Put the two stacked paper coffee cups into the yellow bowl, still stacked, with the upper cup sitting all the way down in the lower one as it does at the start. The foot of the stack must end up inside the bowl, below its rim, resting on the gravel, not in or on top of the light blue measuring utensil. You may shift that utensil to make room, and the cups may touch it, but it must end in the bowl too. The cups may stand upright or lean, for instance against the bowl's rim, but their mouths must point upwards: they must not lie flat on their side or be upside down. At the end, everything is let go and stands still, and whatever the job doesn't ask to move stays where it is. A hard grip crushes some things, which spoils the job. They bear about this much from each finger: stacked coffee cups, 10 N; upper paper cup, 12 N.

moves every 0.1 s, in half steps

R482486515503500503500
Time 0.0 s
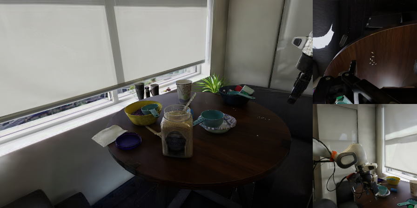C522 R622571404495595530434519427088e685489283

R464472528506502508500
R429450557510504516500
R400436581512506521500
R380436600515506526500
R368444611517508526500
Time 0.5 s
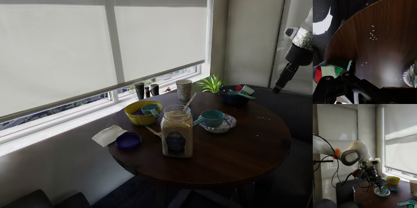C522 R610562414485592537431517430088e681487289

R362462615518508529500
R361474619517510531500
R360488621519510533500
R360496621519510533500
R360508621521510534500
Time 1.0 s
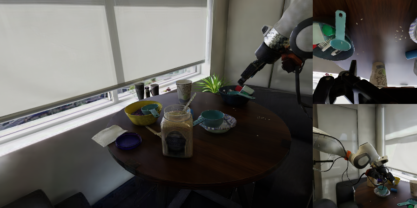C522 R586558433469581550425511435088e669484305

R360514621521510534500
R362524622519508531500
R362532622518508529500
R364540622519506527500
R366546623519506525500
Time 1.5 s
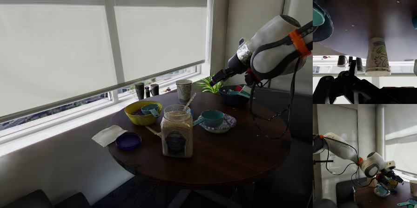C522 R563564451457568560420503440088e651487324

R382544611519504521500
R402540601515504518500
R438522575511502510500
R466504554508500507500
R485488535507500504500
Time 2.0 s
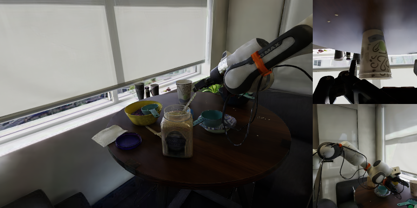C522 R549573463453561564419499442088e638496338

R493480523506500502500
R495480515
R494484511
R496490507
R496496505
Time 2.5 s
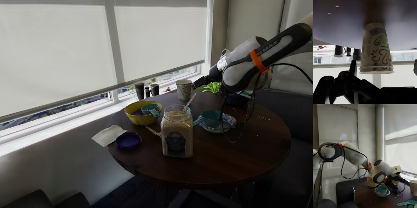C522 R548570465453559566419500442088e638496339

hold
hold
hold
hold
hold
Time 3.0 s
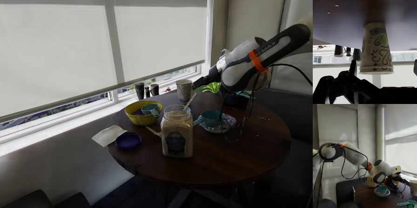C522 R548570465453559566419500442088e637497340

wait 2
R494506506
R489514513
R478532529
R468546542
R458558558
R451562568
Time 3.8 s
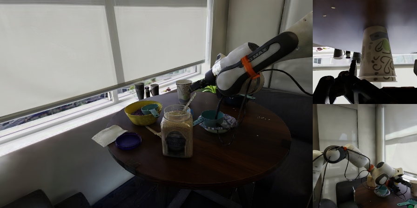C522 R545575469453560565419501442088e634500343

R452552571
R452538571
R457522568
R460510565
R465504558
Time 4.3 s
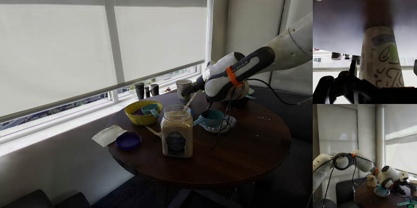C522 R537583480453558566419501442088e626512352

R467500550
R476500536
R484502522
R492504512
R496504507
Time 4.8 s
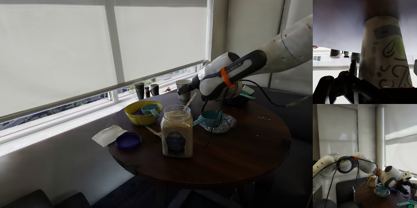C522 R533583485453558567419501441088e623517355

R499502504
hold
hold
hold
hold
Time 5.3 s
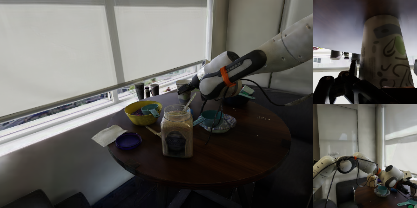C522 R533583486453559566419500442088e623517356

hold
hold
hold
hold
R502500501500500500492
R502500501500500500492
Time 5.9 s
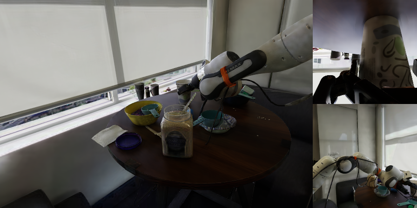C522 R533583486453559566419500442086e623517356

R502500501500500500495
hold
R500488500
R499474497
R494450494
R489430488
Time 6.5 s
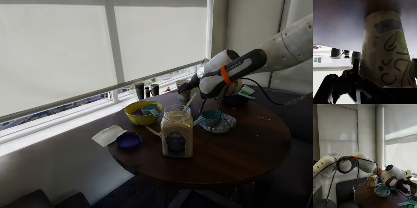C522 R533580486453559566419500442081e623516355

R476400477
R467378466
R443378448499492502500
R427390434499484502500
R408426422499474502500
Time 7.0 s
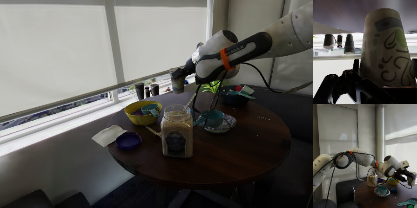C522 R523560480450558564421500438081e623512350

R393456415499466502500
R383482412501460503500
R380496415503458503500
R379502419505456504500
R378506423505456504500
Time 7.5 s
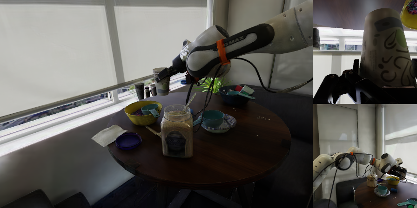C522 R501557463435557551438499421081e622512350

R373508423504454506500
R371506425504454506500
R373502430504456508500
R380500434504458508500
R401498449503466509500
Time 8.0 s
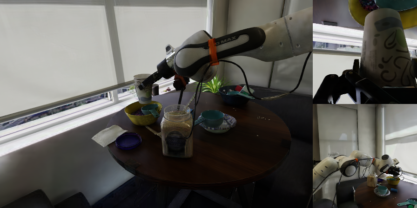C522 R480560447424556532461500408081e618520354

R417496463503472509500
R447494481504482508500
R467492491504488506500
R480490496503492505500
R483488493503494503500
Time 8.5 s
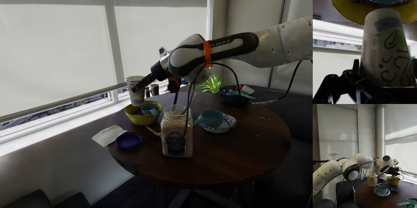C522 R473560445420554527467499405081e615526356

R484488491503494503500
R485490489503494503500
R487492489
R490496493
R495500496
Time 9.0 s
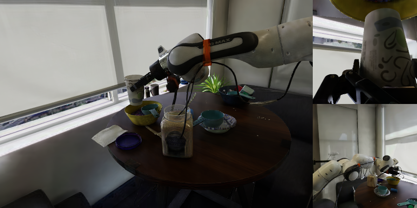C522 R471559444419553526470500405081e614527356

hold
hold
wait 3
R496506499
R492512499
R485520500
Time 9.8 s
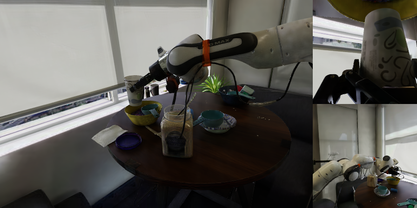C522 R471560443419553525470500405081e614528356

R481524500
R480526504
R479526506
R482524511
R482524511
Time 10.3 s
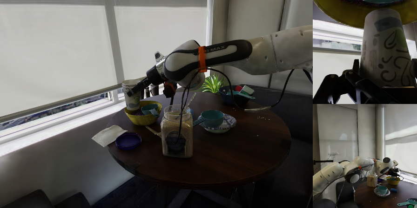C522 R467564443418552524471499404081e611533357

R482526511
R482528511
R482530511
R482530511
R482530511
